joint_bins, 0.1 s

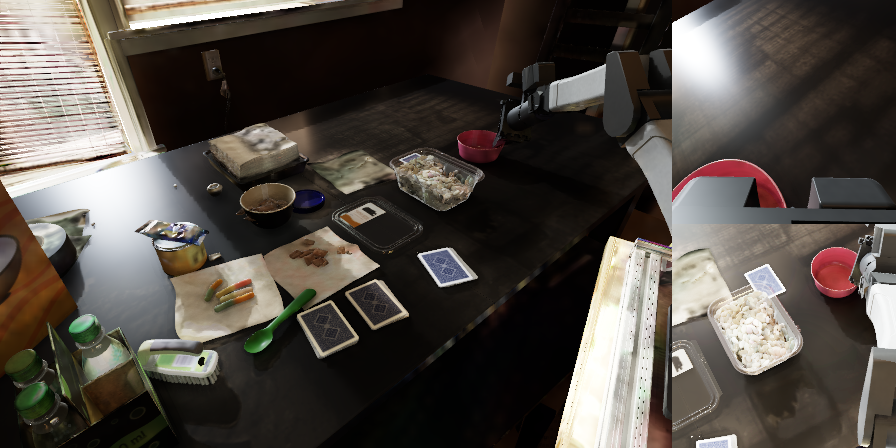R joints -54 152 124 -8 -6 11, 525 413 28, 59 56 -58, 55 -81 -21, 7. Camera -493 193 480, 65 49 -59, 58 -81 -4

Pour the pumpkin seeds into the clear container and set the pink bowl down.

128 128 128 128 128 128 0
